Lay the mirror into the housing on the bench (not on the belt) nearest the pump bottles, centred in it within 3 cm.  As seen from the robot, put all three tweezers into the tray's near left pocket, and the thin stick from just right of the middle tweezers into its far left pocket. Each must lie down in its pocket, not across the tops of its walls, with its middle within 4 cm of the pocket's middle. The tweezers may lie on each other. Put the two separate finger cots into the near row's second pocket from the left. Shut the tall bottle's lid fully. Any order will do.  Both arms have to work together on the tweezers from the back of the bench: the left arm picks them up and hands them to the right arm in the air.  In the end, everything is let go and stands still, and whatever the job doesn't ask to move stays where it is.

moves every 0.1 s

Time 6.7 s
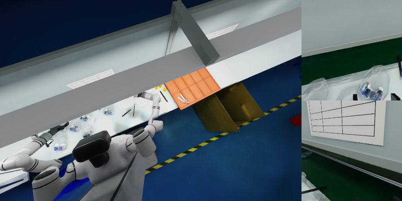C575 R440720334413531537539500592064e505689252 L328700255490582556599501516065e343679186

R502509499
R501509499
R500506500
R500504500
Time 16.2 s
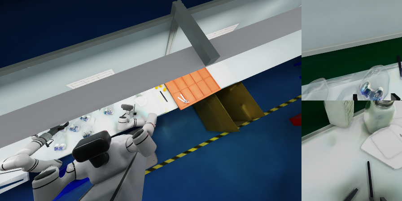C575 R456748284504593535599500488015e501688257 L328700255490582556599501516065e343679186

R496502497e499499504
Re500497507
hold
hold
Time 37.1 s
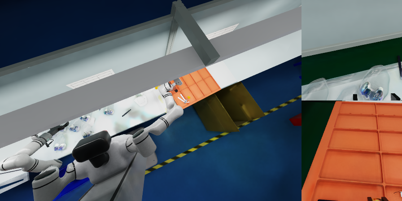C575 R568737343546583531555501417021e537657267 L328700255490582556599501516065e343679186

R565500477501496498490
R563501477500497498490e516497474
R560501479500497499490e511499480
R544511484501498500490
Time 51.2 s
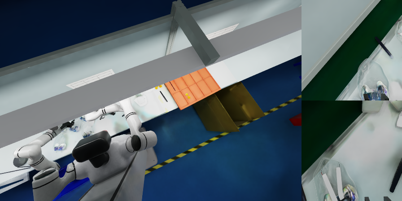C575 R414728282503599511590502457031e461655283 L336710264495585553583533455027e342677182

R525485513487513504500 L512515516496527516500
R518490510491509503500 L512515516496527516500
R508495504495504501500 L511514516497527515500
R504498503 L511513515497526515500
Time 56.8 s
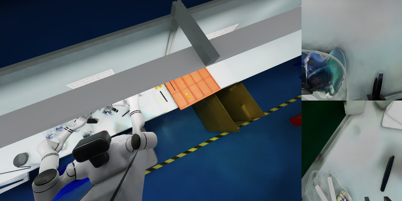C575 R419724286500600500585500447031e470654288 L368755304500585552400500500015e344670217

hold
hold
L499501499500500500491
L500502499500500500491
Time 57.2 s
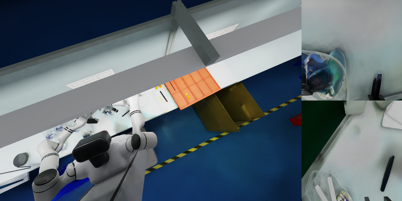C575 R419724286500600500585500447031e470654288 L368755304501585553400501500012e344670216

L499501500500500500494
hold
L499495497
L499489494
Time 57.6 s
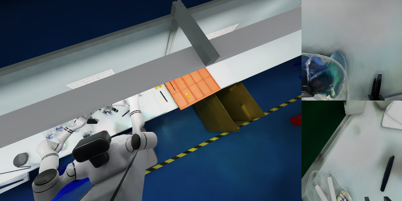C575 R419724286500600500585500447031e470654288 L368755303501585552400500500011e344670216

L499490497
L499494502
L499497503
L500496504
L500496504
L500496504
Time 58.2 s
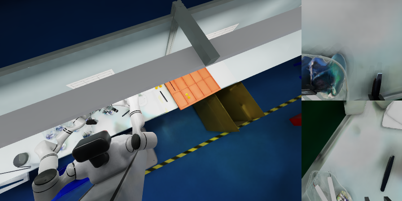C575 R419724286500600500585500447031e470654288 L368753302500586552400501500011e342669215

L500497503
L500498502
L500499502
hold
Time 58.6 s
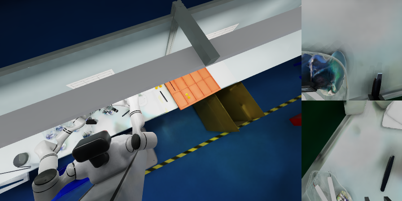C575 R419724286500600500585500447031e470654288 L368753302501585552400501500011e342669215

hold
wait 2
L502487494
L504475488499500500490
L510463480499501501490
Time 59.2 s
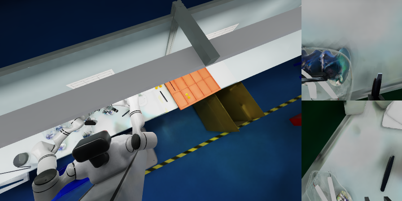C575 R419724286500600500585500447031e470654288 L370745299501585552400501500011e340667214

L516457473498502501490
L536470475500512501490
L551487478501520501490
L561498478500522500490
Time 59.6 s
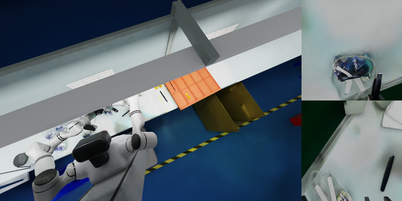C575 R419724286500600500585500447031e470654288 L384735291508586551401500516011e337664214

L563499481500522499490
L562500483500522499490
L561500483501520499490
R501511502 L548499486501515499490
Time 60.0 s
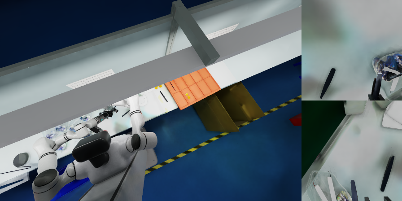C575 R419725286500600500585500447031e470654287 L410735283525585546412500547011e343665220

R503523504 L535499490500511500490
R504529503 L516500495500506500490
R502529502 L506501497
R501522500 L500501498
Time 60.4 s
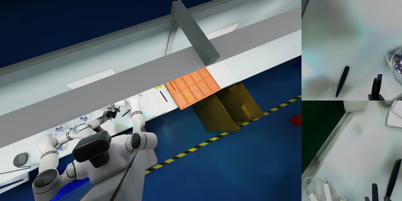C575 R421735287500600500585500447031e472659286 L417735281529585545415500553011e345666223

R500516499 L500501498
R499508499500500501469 L499501498
R500503499500500501469 L499501498
R500501499500500500481 L500501499
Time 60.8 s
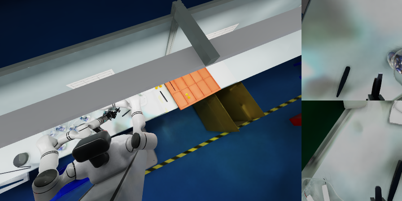C575 R420738287499600500585500447011e473661285 L417735281529585545415501553011e345666223

R500500500500500500489
R500500500500500500489
R500500500500500500489
R500500500
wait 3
L499501500500500501520
L499501500500500501520
L499500500500500500516
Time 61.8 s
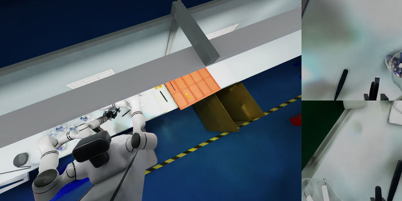C575 R421738287500600500585500447011e473661285 L416736281527585544415500553027e345666223

L504497501
L502498500
hold
hold
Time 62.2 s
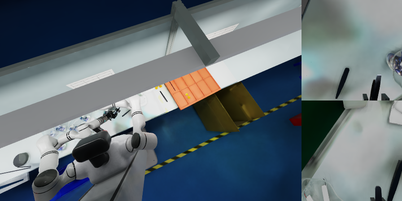C575 R421738287500600500585500447011e474661286 L416735281528585545415500553030e345665222

R509502511 L497490494
R518504521 L492481487
R538505529501499498490 L474481483
R552504530500497498490 L459483482
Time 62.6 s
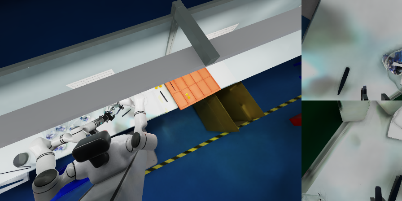C575 R431739295500600500587500450011e482660287 L411728275530585545416501554030e339661218

R564502520500493496490 L449489485
R568499508500490495490 L449494488
R570498502500489494490 L459497491
R571498504500489494490e551499490 L470498493
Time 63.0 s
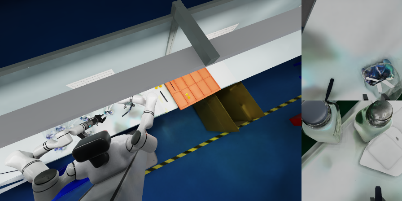C575 R454739299506600500593495463011e500659288 L395725271528585545416500554030e327652206

R571498506500488494490e549497486 L486499496
R572499508500489494490 L494500498
R571499511500490494490
R570498512500490494490
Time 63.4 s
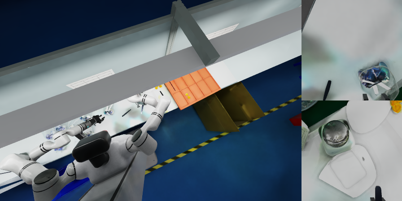C575 R485738302514599502598486484011e522655281 L391725270528585545416500554030e326650203

R570498514501490494490
R569499516501490495490
R568499517500490495490e531487476
R569498518500491494490e526489477
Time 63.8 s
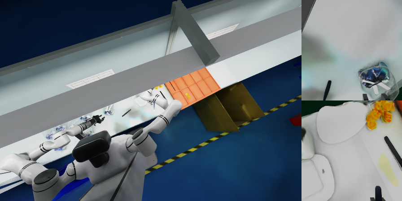C575 R512738309520598505598480502011e536648273 L391725270528585545415500553030e326650203

R569499517500490494490
R569499517500490494490
R568499517501490495490
R568499517501490495490
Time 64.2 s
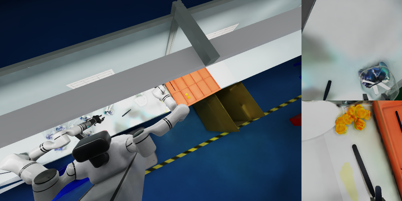C575 R539738316526596509594472519011e543643266 L391725270528585545415500553030e326650202

R568499516500490494490
R566499517500490495490
R565499517501490495490
R565498516501490495490e500508497
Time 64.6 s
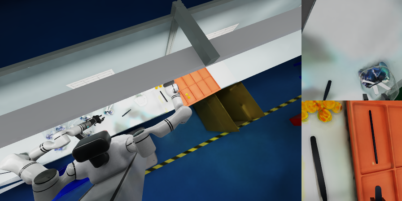C575 R567737324532594514587465536011e545642263 L391725270528585545415500553030e326650202

R549507512500492496490e496515502
R534519507500495498490
R514525505
R504526502
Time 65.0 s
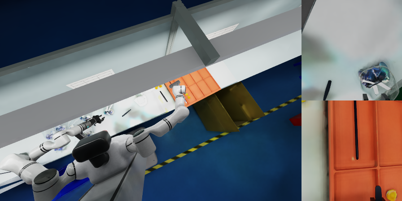C575 R580743327533593517583463541011e542648265 L391725270528585545415500553030e326650202

R498521501
R499514500
R500506501500500499514
R499502500500500499510
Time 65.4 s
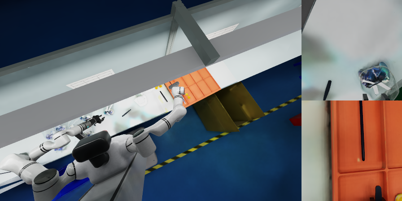C575 R579748327533593517583463541016e540651266 L391725270528585545415500553030e326650202

R500500500500500500508
hold
hold
hold
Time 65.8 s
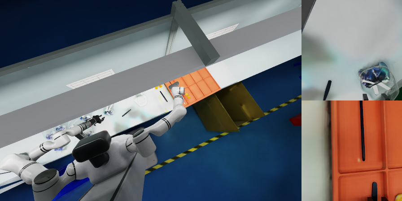C575 R579748327533593517583463541020e541650265 L391725270528585545415500553030e326650202

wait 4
R499486500501498504500
R498472501503497508500
R481472498505497514507
R459480494506495519507
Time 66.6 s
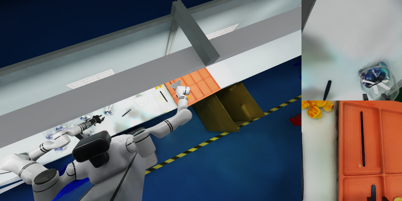C575 R572739328517596524586474545024e545646259 L391725270528585545415500553030e326650202

R444497491506494520505
R442509489505495517500
R440519490505495517500
R442522492505495517500
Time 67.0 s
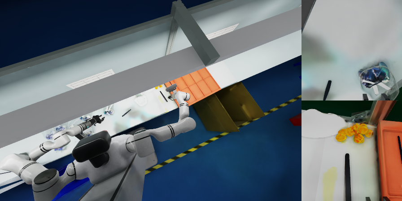C575 R548743325490594532586492551027e549649249 L391725270528585545415500553030e326650202

R458520493503497513500
R469516495502498510500
R485508499502499505500e496514494
R495504498
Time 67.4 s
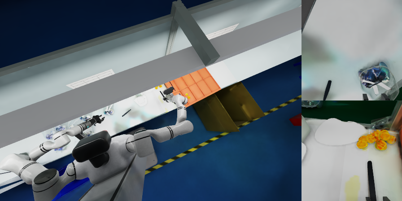C575 R537748324478591535585500553027e547655246 L391725270528585545415500553030e326650202

R500502498
R500501498
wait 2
R494504509
R488507519
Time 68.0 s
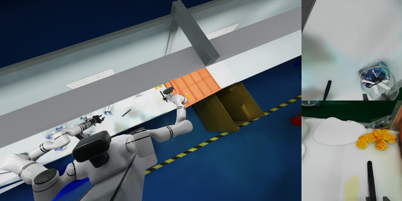C575 R536749325479591534585500553027e546657247 L391725270528585545415500553030e326650202

R488513517
R494518509
R498516501
R498508501
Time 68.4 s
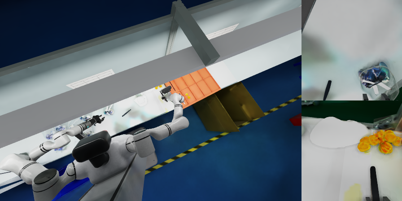C575 R534754329478591534585500553027e543660252 L391725270528585545415500553030e326650202

R499504501500501500490
R499503501500501500490
R499503501500500500494
R500503500
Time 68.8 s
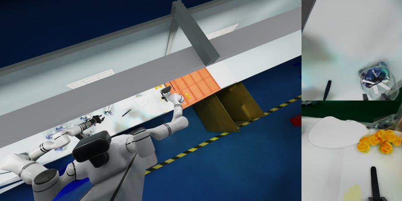C575 R534755329479591535585500553018e542661252 L391725270528585545415500553030e326650202

R500503499500500500482
R499503498499500500482
R499502498499500500486
R499502498499500500486
R500502498499500500486
R500496498
